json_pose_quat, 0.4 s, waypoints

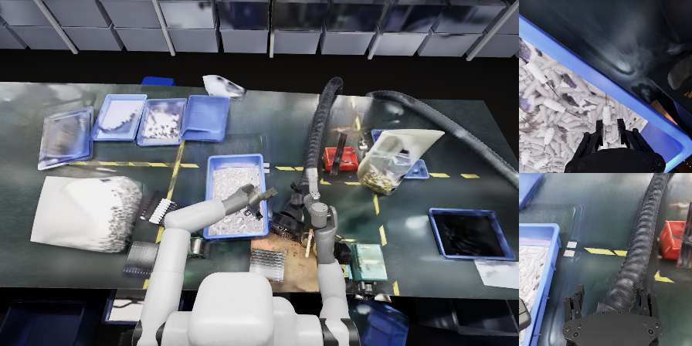R 572 -229 220, 81 11 -58, 14 -99 0, 72. L 457 -14 67, 3 -4 -100, -72 -70 0, 22. Camera 79 -34 1234, 47 0 -88, 2 -100 0
{"right": {"position": [0.572, -0.229, 0.220], "rotation": [0.031, -0.885, -0.063, -0.459], "gripper": 0.072}, "left": {"position": [0.457, -0.014, 0.067], "rotation": [0.011, 0.921, -0.388, 0.022], "gripper": 0.022}}

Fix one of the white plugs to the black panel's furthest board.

{"left": {"position": [0.456, -0.009, 0.031], "rotation": [0.022, 0.915, -0.399, 0.046], "gripper": 0.021}}
